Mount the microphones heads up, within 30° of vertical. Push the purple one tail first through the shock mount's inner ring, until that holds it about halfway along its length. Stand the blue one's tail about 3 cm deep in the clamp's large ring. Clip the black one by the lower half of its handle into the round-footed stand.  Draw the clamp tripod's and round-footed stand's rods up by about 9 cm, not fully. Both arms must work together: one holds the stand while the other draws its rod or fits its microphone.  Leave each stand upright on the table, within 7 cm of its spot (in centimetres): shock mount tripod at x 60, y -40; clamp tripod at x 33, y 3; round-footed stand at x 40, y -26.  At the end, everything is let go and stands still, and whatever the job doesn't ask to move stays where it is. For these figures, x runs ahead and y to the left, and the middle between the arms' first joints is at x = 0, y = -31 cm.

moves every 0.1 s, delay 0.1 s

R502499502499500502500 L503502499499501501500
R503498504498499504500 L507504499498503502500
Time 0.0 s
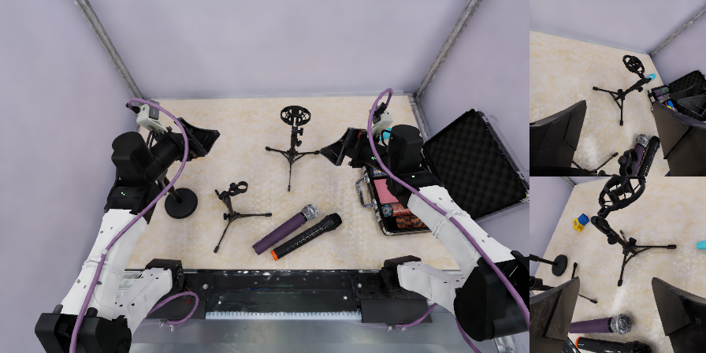C561 R542663362440532574575554538090 L456640361548513587575443467091

R506496508494498508500 L515510498495507506500
R508493512492497512500 L522513497493510509500
R509489517490496517500 L530516495490514512500
R507483519490494521500 L533511494491516514500
R503484519489492523500 L535510493491518516500
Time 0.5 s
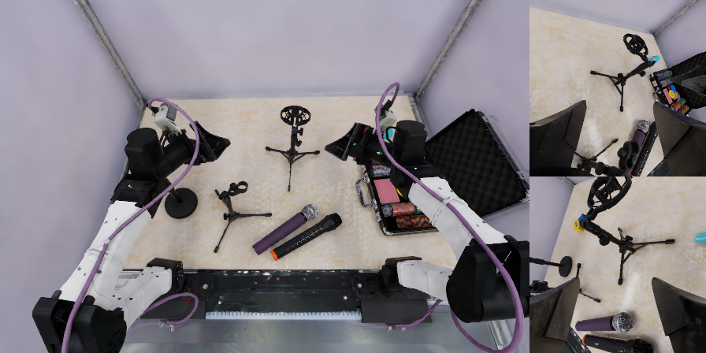C561 R546666366438535570570565530090 L463648359555527579575444466091

R499484520489491524500 L534513491491519517500
R495484520489490524462 L533517490490519517500
R494485521490490524462 L532518488489519517500
R493487521490491524471 L531518487489519517500
R493488522490491523500 L531517486489519517500
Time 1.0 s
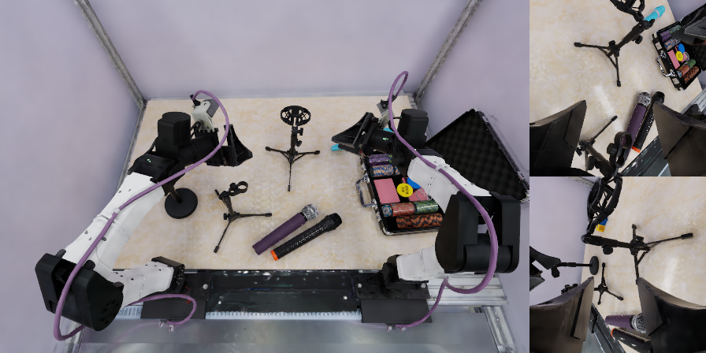C561 R547668374426531560549586516053 L478657356565550557576451457091

R492489523489491523500 L529517485490519516480
R493488525489491522500 L528518484490519516480
R493489526489491522500 L527519483490519516485
R493490526488491521500 L527518482489520516500
R490491527487490521500 L526518481489520516500
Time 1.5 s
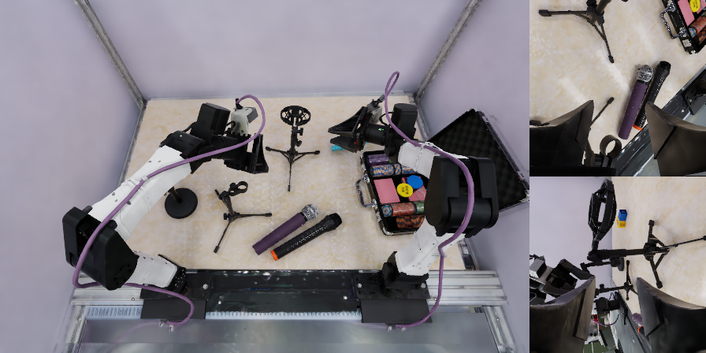C561 R544672383416522549525597499051 L490667350564570531573458447071

R488491528487490520500 L525519480489520516500
R486491525488490519500 L523520478489520516500
R485491522489490517500 L522521476488521516500
R483489515492491513500 L522522475488521516500
R484487511495492510500 L521523474488521516500
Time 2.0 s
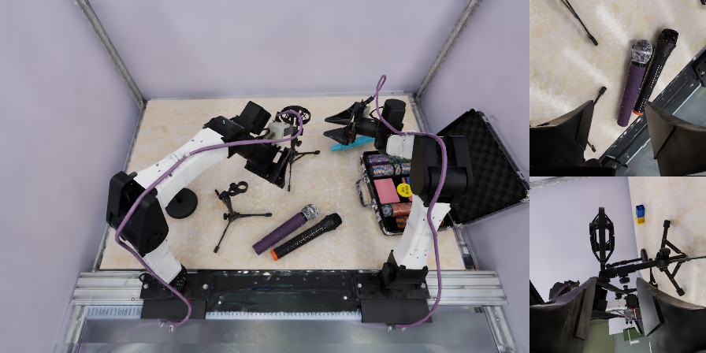C561 R541676394410512541504598479051 L502677344553585504567462436071

R489486505499494507500 L519524472488520515500
R494486502501495504500 L516522473489518514500
R496489500502496502500 L511517478491515511500
R497490500503496501500 L508512482492512509500
R497491500503497501500 L506508485494510507500
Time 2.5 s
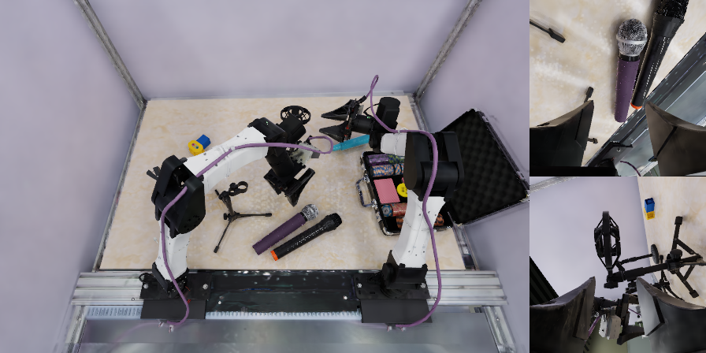C561 R539675396408508537498597474051 L510689335535592482558463428071

R497492500503497501500 L506505488495509506500
R497494500502497501500 L505504489496508505500
R497496499 L504502490496507504500
R498499499 L502500492497505503500
L502499493497505502500
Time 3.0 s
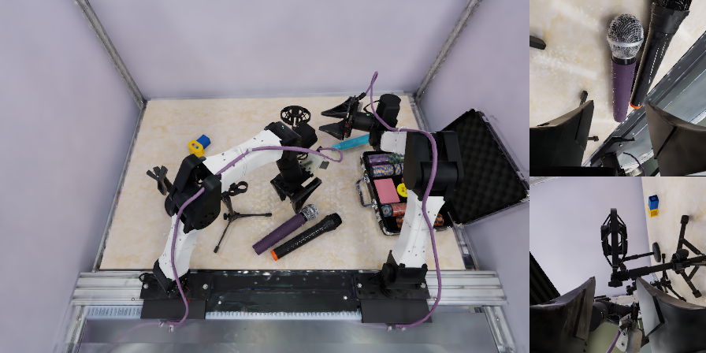C561 R538672396407506535498597477051 L513694332527593475555463425071

L503499493497505502500
L504501493497505502500
L504501492497505502500
L503499493498504502500
L502496495498503501500
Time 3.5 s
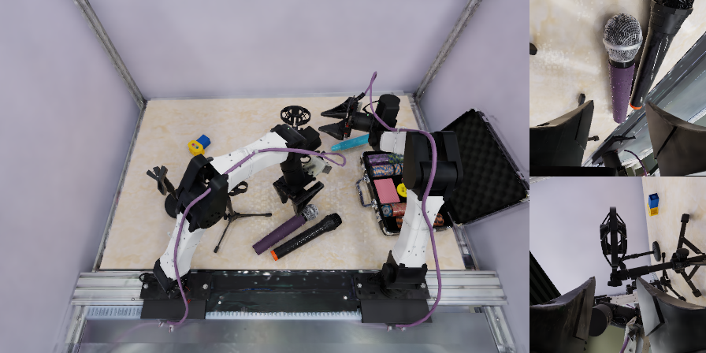C561 R538672396406506534498597477051 L514696330524593472553463424071

L501494497
L500494498
L500494497
L500494497
L500495498
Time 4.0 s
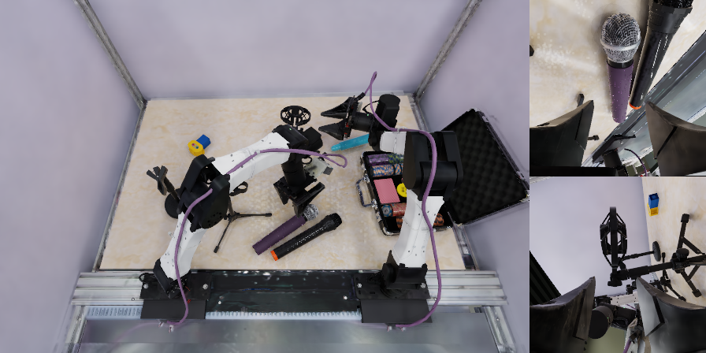C561 R538672396406506534498597477051 L514696330523593471553463424071

L500497497
L500499497
L500500497
L501500498
L502500499
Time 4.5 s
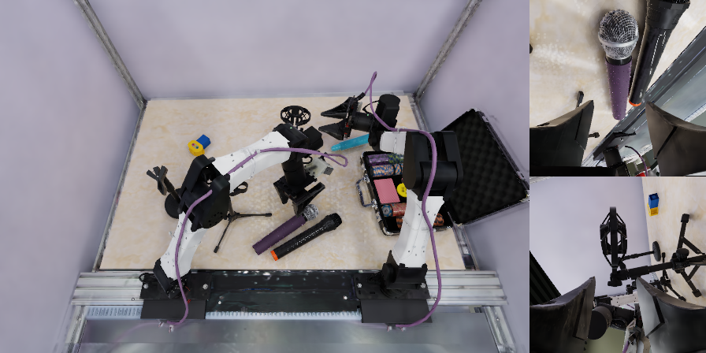C561 R538672396406506534498597477051 L514695329522593470552463423071

hold
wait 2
R497500501 L502503499500500499492
R493500502500501501500 L502507497500500499492
R486499505500502502500 L503517495500501500494
R478499507 L504526492
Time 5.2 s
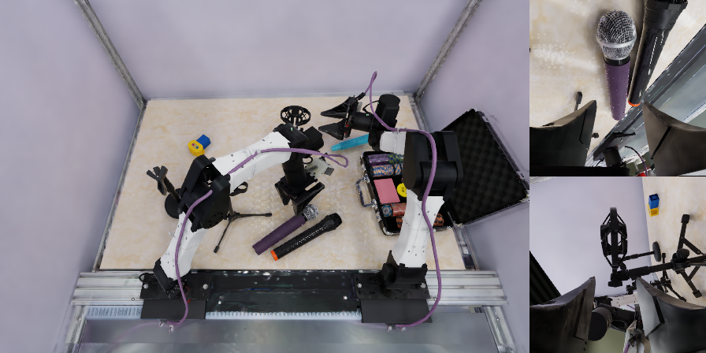C561 R538672397406506535498597477051 L514695329523593470551462423063

R473501509 L505536488500501500500
R473500510499501502500 L507542487
R479497512500502502487 L508541490
R485495511501502501487 L510538493
R492494509501502501490 L509531496
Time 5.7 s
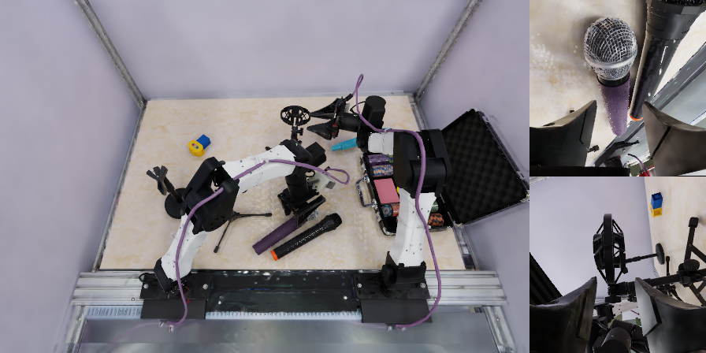C561 R528674398406505534496597475043 L516706324521593468549462421063

R496494507 L507525497
R498495506 L504518498
R498497504 L502513498
R498497504 L500509498
R498497503 L498508498
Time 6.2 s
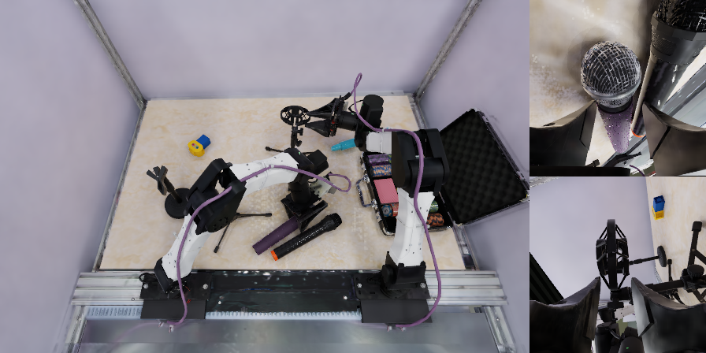C561 R527673399406504535495597475038 L519712323523593470548462421063

R499497502501501500476 L497507498499498502482
R499498501501500500476 L496507497499498502482
R500499500501500500483 L497506498499499502486
L497505498
L497505498
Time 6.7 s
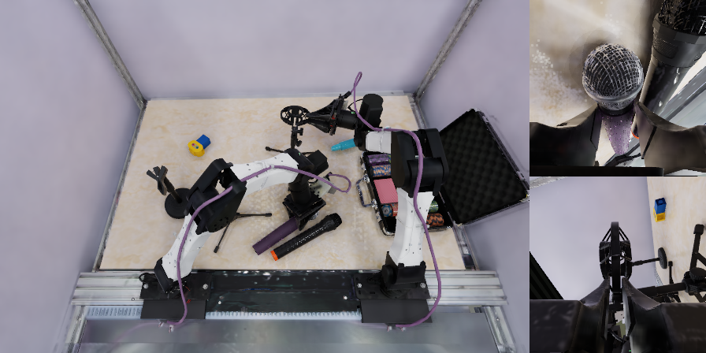C561 R527672400407504535495597476014 L519713323523593470549462421045

L497504498
L498503499
hold
hold
hold
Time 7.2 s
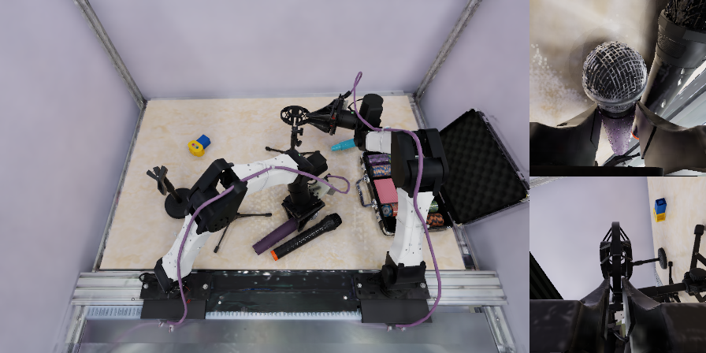C561 R527672400407504535495597477014 L518714323522593469550462422045

hold
hold
R500501500500500500494 L500500500500500500492
R500501500500500500494 L500500500500500500492
L500500500500500500494
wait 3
R500500500500500500491 L499500500500500500490
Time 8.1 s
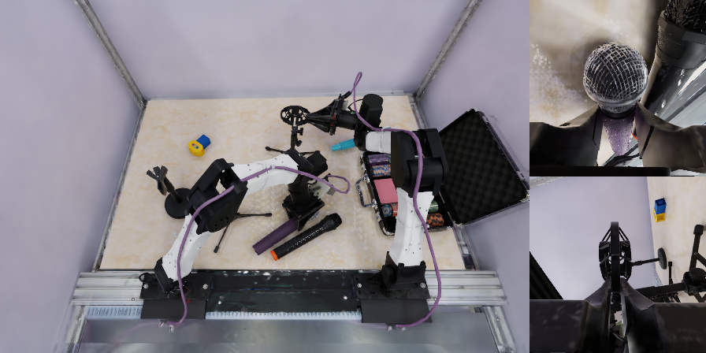C561 R527673400407504536495597476010 L518714323522593469550462422042

R500500500500500500491
R500500500500500500491
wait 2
R500498500 L499498500
R500496499 L500496500
R500488499 L499487500
R500480500 L500478500
R500468499 L498461500502499498490
R500455499501500501492 L497445501503499495490
R495449496 L496431505506497491490
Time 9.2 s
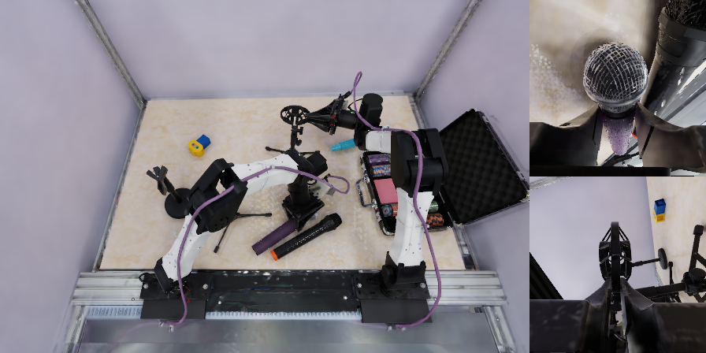C561 R527673401407505536495597475010 L517713322521593468550462422041

R490445494504499502492 L496421508509496486490
R488447493505499502492 L496425509509496485490
R480455490504499502492 L493432511509495485490
R474463489503500502492 L490442514508493485490
R473467489 L490451513506493486490
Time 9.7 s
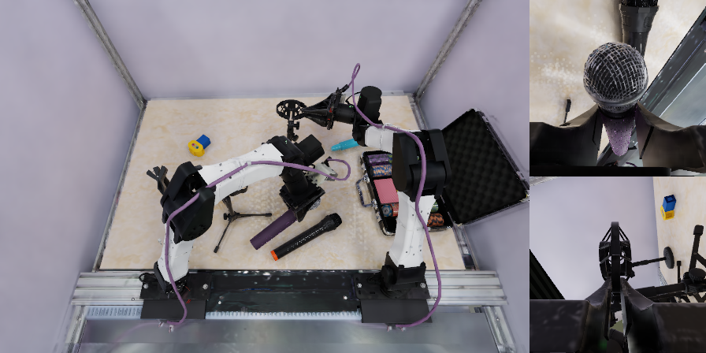C561 R522665400406504535495597476010 L517692324534591478547464419041

R467470486 L495449517507493483490
R464473483 L502444522510493479490
R467475483502501502492 L505446522510494479490
R470479483502501503492 L506445526511493478490
R474481486502502503492 L508443528511493478490
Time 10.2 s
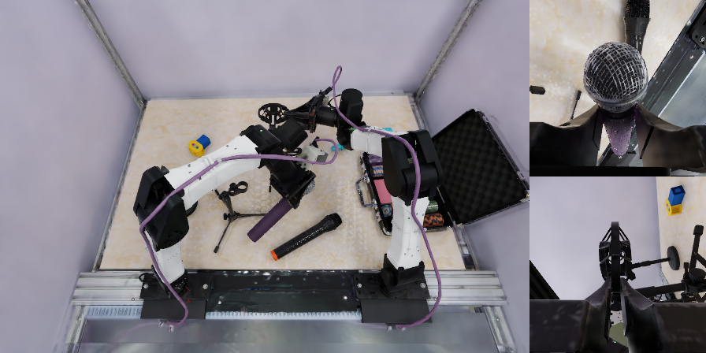C561 R508664395406505533497597476010 L514679330548587489548463420041

R479481488503503503492 L508446528511493479490
R485484491503503503492 L508443530511493479490
R489486493504502503492 L509439532513493478490
R493488494504502503492 L509435533514493477490
R497492496503502503492 L509428535516493476490
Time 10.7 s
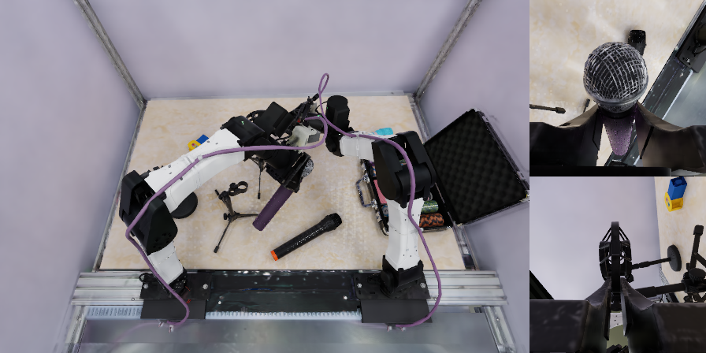C561 R499667391406506533497597475010 L514670338561580500550462422041

R499492497503501503492 L509434528514495479490
R501497497502501502492 L508430529515495479490
R501501498 L507427531516494478490
R501502498 L506434526515495481490
R501505498 L503428529517494480490
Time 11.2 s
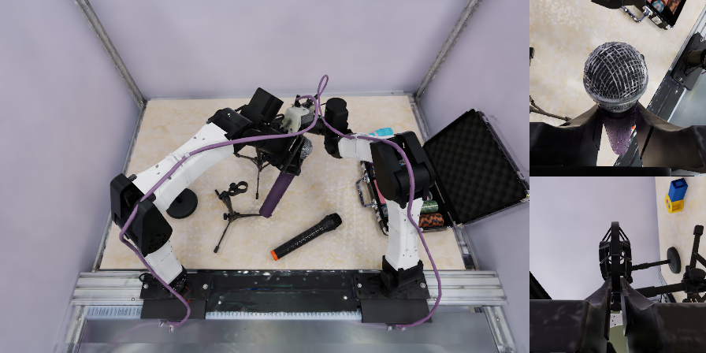C561 R498668391406505534497597477010 L515661346570571510551462423041

R501505498 L501423531518494480490
R501500498 L501429526516496482490
R501501498501500502492 L499425530518495481490
R501498498 L500433522516496483490
R501498498 L498429525517496483490
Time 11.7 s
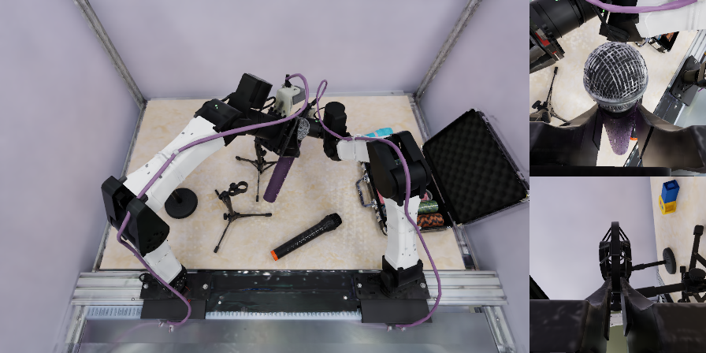C561 R498672391406506534497597476010 L514651355575563521553463423041

R501498497 L494422529518495482490
R501498497 L495426525518496483490
R502499497 L494425527518495483490
R501499498 L496437519516496486490
R501499498 L493431524517496485490
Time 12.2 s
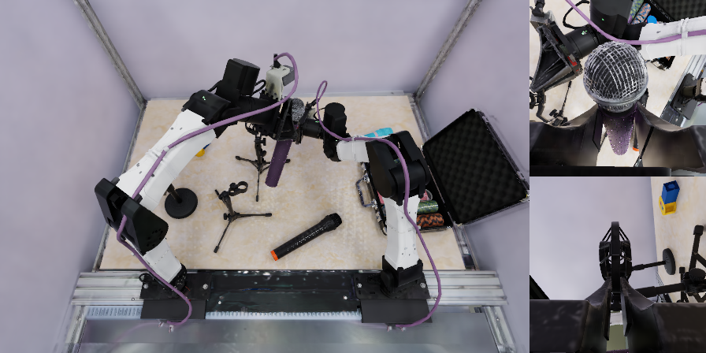C561 R498672391406505534497597477010 L512641362578555530554464424041

R501499498 L490427531519494485490
R501499498 L491434527517495486490
R501499498 L490434530518495486490
R501499498 L494447523515497489490
R501499498 L491447529516496489490
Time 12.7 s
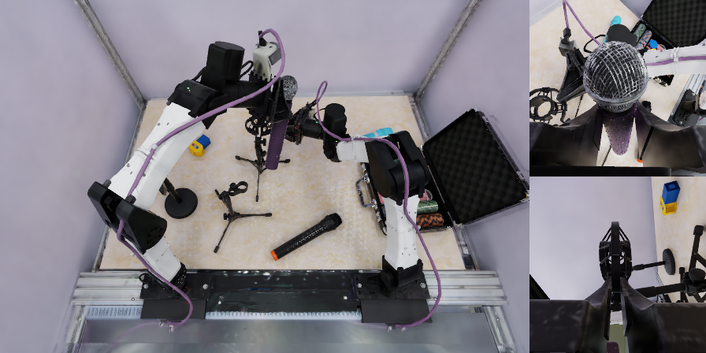C561 R498672391406504534496597477010 L508630370580545540556467424041

R501498499 L487443536518494489490
R501498500 L483439542520493488490
R500498500 L485443534519495489490
R500498500 L484446535519495490490
R501498500 L483449536519496491490
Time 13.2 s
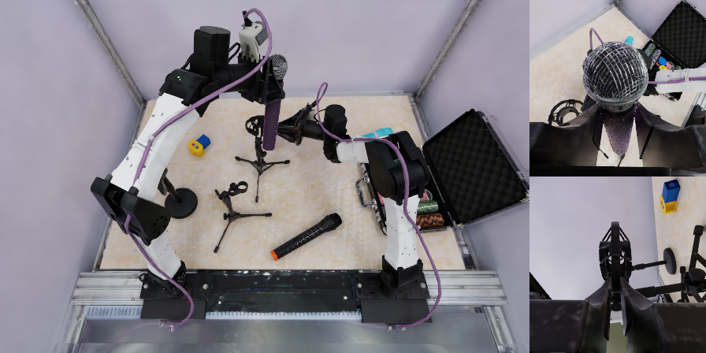C561 R499673390406504534495597476010 L503624381579539548560470426041

R500498500 L481448543521495491490
R500497500 L483452536520496492490
R500498500 L483459534520496494490
R500498500 L485461529520497494490
R500498500 L486461530521497495490
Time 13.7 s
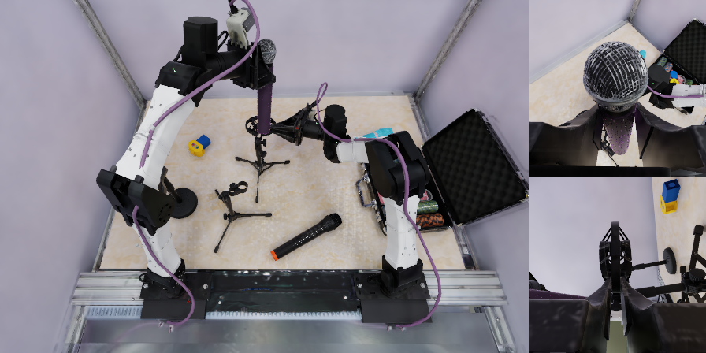C561 R499673390406504534495597476010 L498622393576533555564472428041

R500498500 L486461528521497495490
R500498500 L487466524519498496490
R500498500 L490469519518499496490
R500498500 L491472516517499496490
R500498500 L492476514515499497490
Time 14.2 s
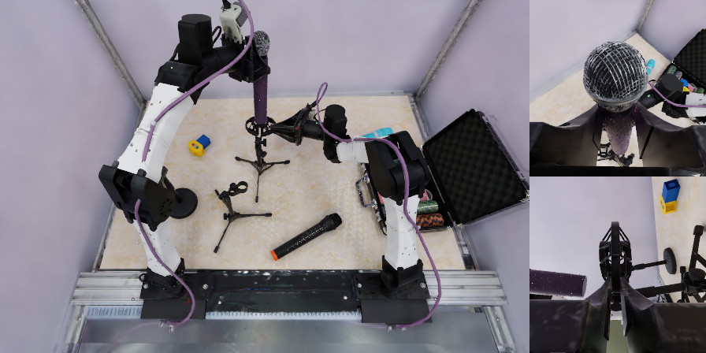C561 R499673390406504534495597476010 L495622400575528560566477428041

R500498500 L492477513514499497490
R500498500 L492472510514499497490
R500498500 L493474509514499497490
L493477507513499497490
L493478506513500497490
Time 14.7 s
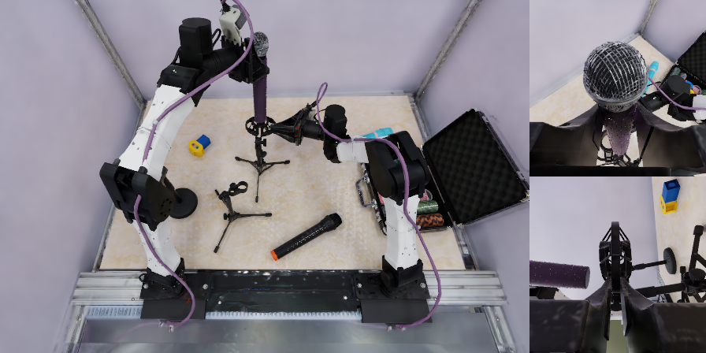C561 R499673390406504534495597476010 L494625403575527561566477428041

R500498500 L493472505513500497490
L493463503515500497490
L493459503515499497490
R500498500 L493459503515499497490
L493460502514499497490
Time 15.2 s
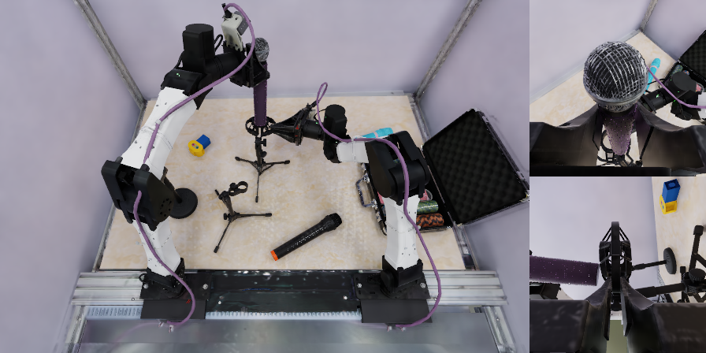C561 R499673390406504534495597476010 L494628403575528560566477428041

L493460502514499497490
L493461502514499497490
L494464500512500497490
L496468498510500497490
L499476497507500498490
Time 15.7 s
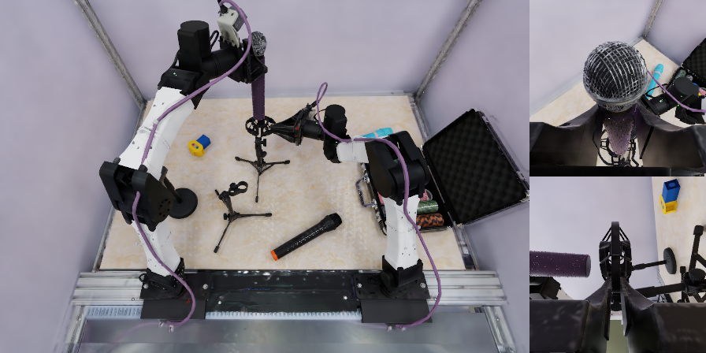C561 R499673390406504534495597476010 L492623405575522563566482427041

L501486497504501499490
L502497499
L502506500
L502509501497500501490
L501509501497500500490
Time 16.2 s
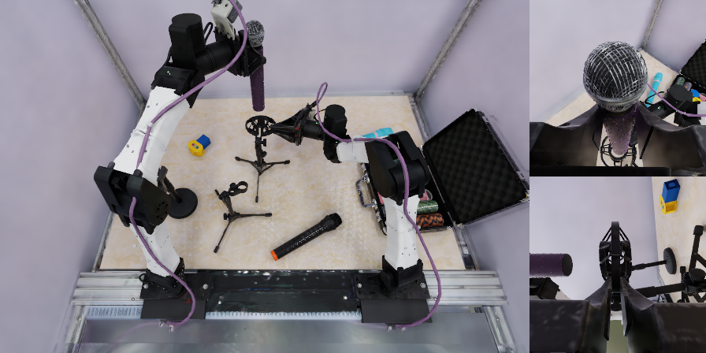C561 R499673390406504534495597476010 L492616404575516564566486426041

L501509501497500500490
L501509501497500501490
L501509501497500500490
L501509501497500500490
L501509501497500500490
L501509501497500501490
L501509501
L501508501
L501507502
L501506502
L501505502
L501502502
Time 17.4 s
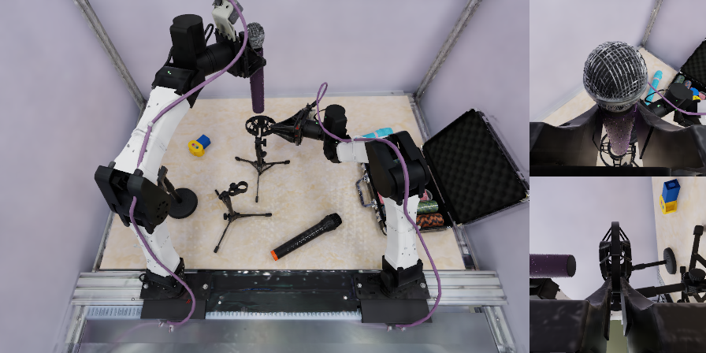C561 R499673390406504534495597476010 L492618404575518563566485426041

hold
L500497500
L500496500
L499495500
L499495500
L499495500
L500495500
L500495500
L500495500
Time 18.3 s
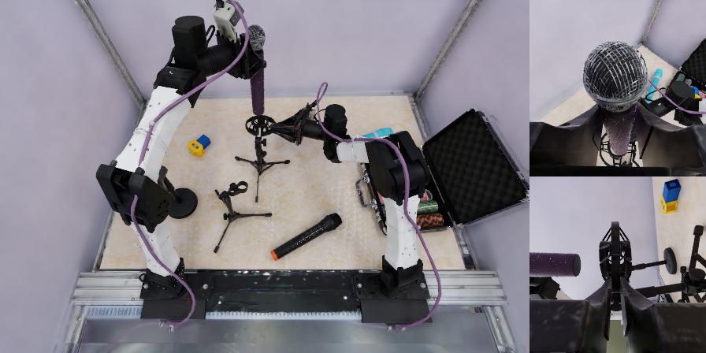C561 R499672390406504534495597476010 L492619404575519563566484426041

L500496500
L500497500
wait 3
L500500500
L500502500
L500505501
L501509501
L501514501
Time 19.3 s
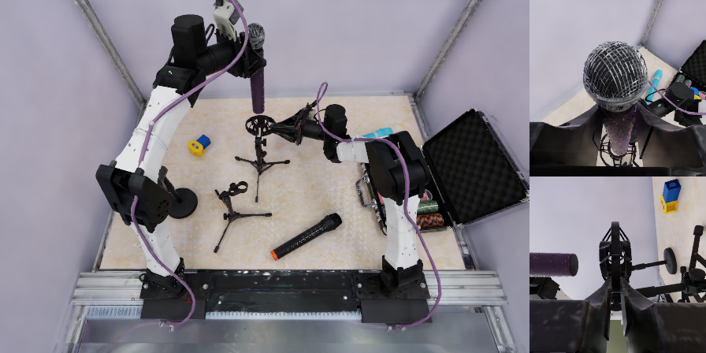C561 R499672390406504534495597476010 L492618404575517563566485426041

L502520501
L501522500
L501517499
L500511498
L500509496
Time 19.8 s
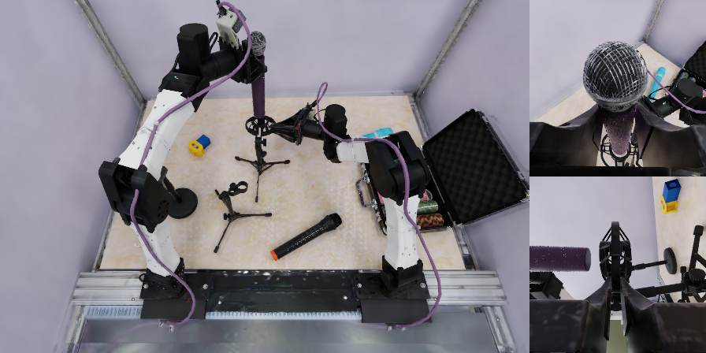C561 R499672390406504535495597476010 L493625406575519563566484427041

L500507495
L500505494
L500502494
L499501493
L499501492
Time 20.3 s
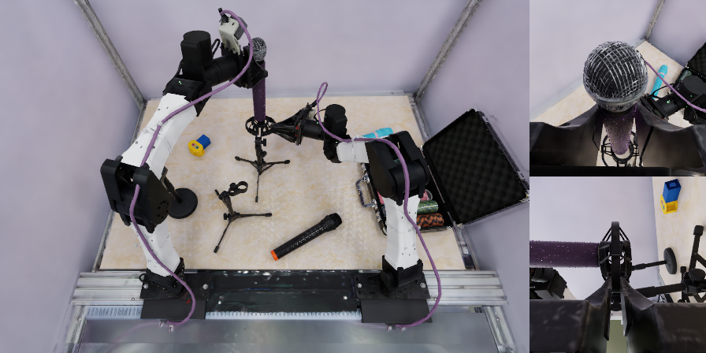C561 R499672390406504535495597476010 L493630407575519563566484427041

L499502492
L500503492
L499504492
L499507492
L500509491
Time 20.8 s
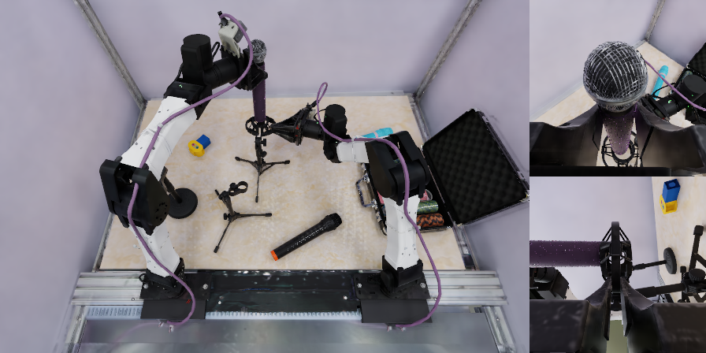C561 R499673390406504534495597476010 L493631406575518564566485427041

L500512491
L501516490
L501523489
L501531488
L501541487497500502490
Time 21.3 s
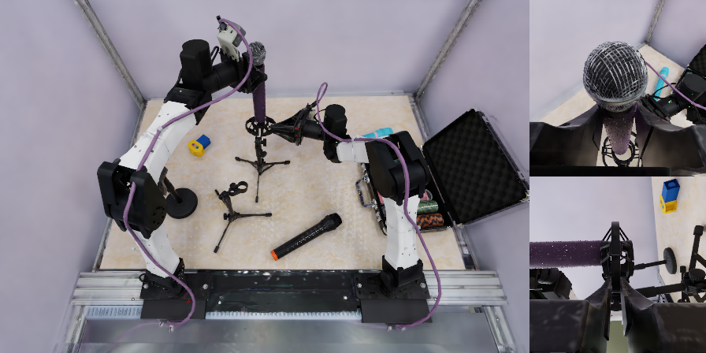C561 R499673390406504534496597476010 L492631405575514565566487426041

L501551487495500503490
L502562487491500504490
L502573487488500505490
L502572489485501505490
R500498499 L502581489482501506490
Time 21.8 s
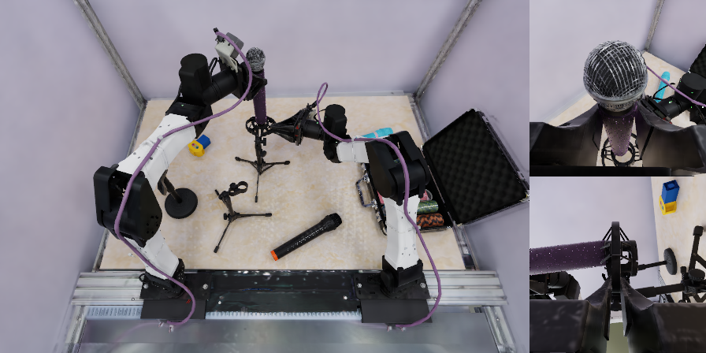C561 R499673391407505535495597475010 L493632402576504565565493425041

R500498499 L501581490479500507490
R500498499 L500582491478500508490
R500498499 L498580491477500509490
R500498499 L498581492475500509490
R500498499 L498581492475500509490
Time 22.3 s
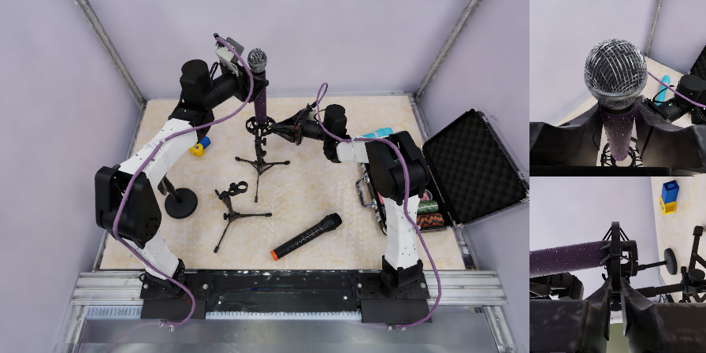C561 R499673391407505535495597475010 L493632401576501565565495424041

R500498499 L498581492475500509490
R500498499 L498581492475500509490
R500498499 L498581492475500509490
R500498499 L498581492475500509490
R500498499 L498581492475500509490
R500498499 L498581492475500509490
L498581492475500509490
R500498499 L498581492475500509490
R500500500500500500492 L500500500500500500490
hold
L500503500
L500509500497500501490
L499510500497500501490
R500501501497501500492 L499510500497500501490
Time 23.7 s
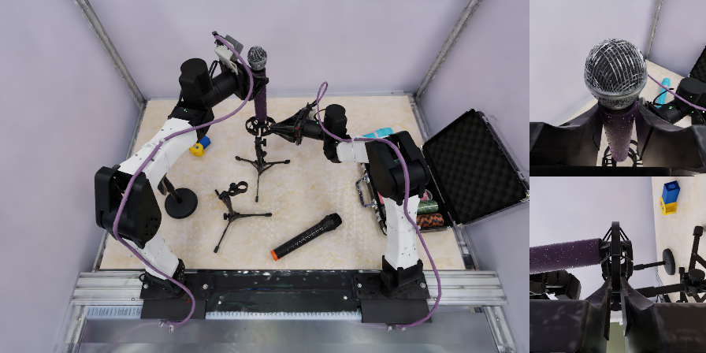C561 R499672390406504535496597478010 L493630401576499565565496424041

R500501501497501500492 L500508500495500502490
R500501501497501500492 L500506500493499502490
R500501501497501500492 L500501502489499503490
R500501502497501500492 L500498503486499504490
R500501502497501500492 L500496503485499504490
R500502502 L500497503485499504490
R500502502 L499502501487499503490
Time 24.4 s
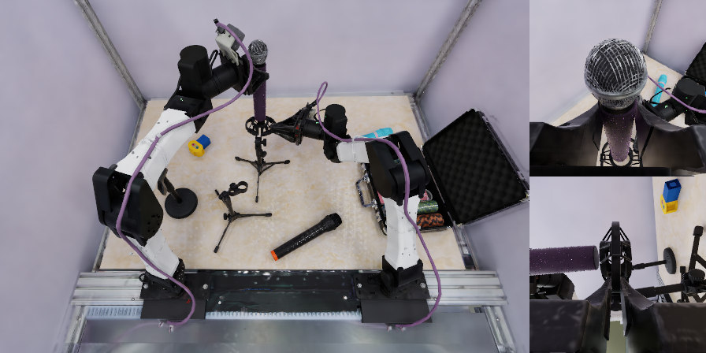C561 R499672390406504534496597477010 L494626402576507565565491424041

R500502502 L499506501490499502490
R500502502 L499509500493499501490
R500503501 L500507501495499500490
R500503501 L500502502
R500503501 L500498502
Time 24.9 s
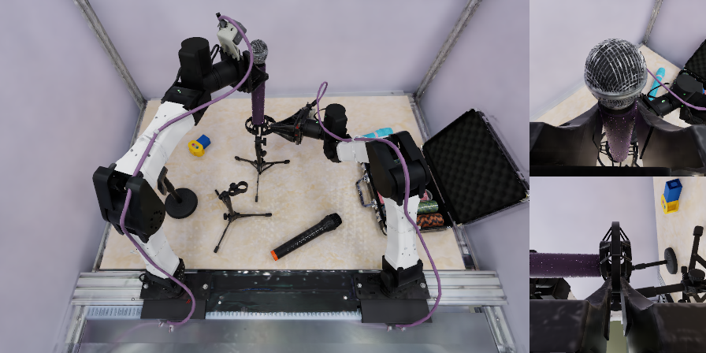C561 R499672390406504534495597477010 L493628402575516564566485426041

R500503500 L501497502
R500502500 L501495501
L501496500
L500497500
hold
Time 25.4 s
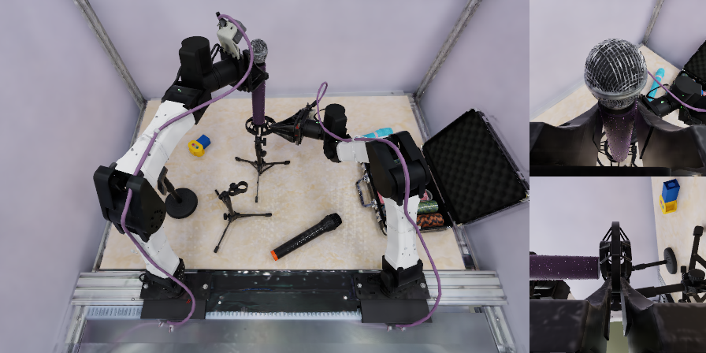C561 R499672391406505535496597475010 L493628403575516565567484427041

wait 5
L500499502
L501499503
L502498506
L503499508
L503501510
L503505509
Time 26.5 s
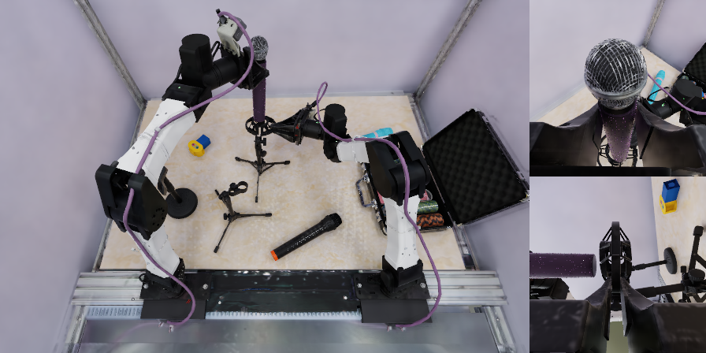C561 R499672391406505535496597475010 L494626404575514565567485427041

L503507507
L502509505
L501509503
L500508502
L500509501
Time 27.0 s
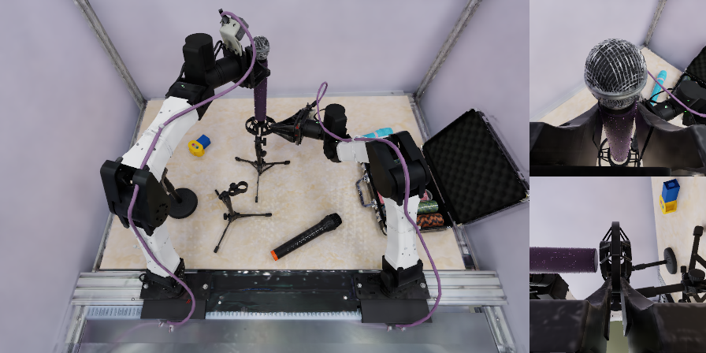C561 R499672391406505535496597475010 L495628406575515565567484427041

L500511501
L501515501
L500518500
L500520500
L500519499
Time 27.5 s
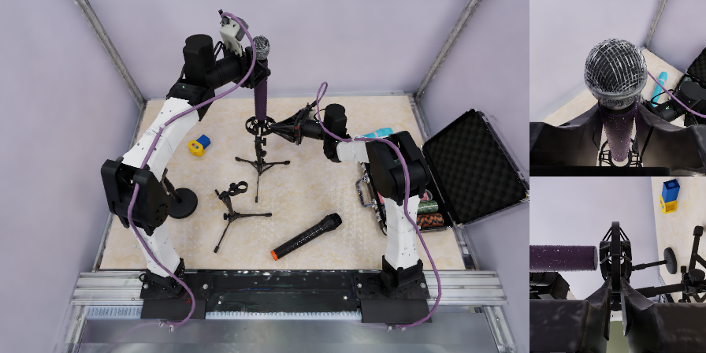C561 R499672391406505535496597475010 L495629407575514565567485427041

L500515499
L500514499
L500512499
L500511499
L499512499
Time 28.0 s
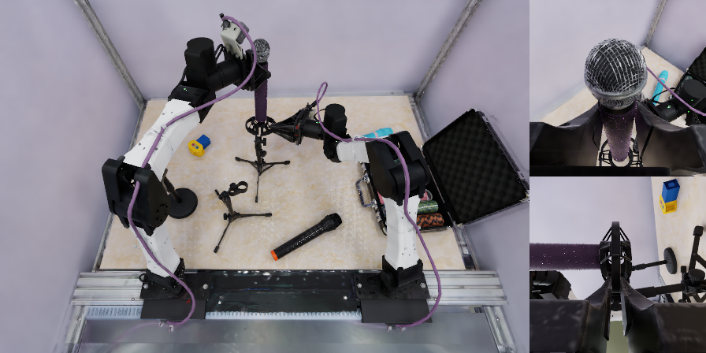C561 R499672391406505535496597475010 L495630407575514565567485427041

L500512498
L499511498
L499508497
L499508497
L499507497
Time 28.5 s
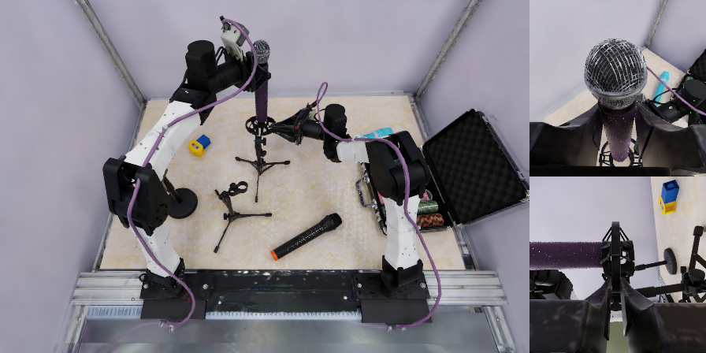C561 R499673391406505535496597475010 L495631407575513565566485427041

L499507497497500502490
L499507497497500501490
L499507497497500501490
L499507497497500501490
L500506498
L500506499
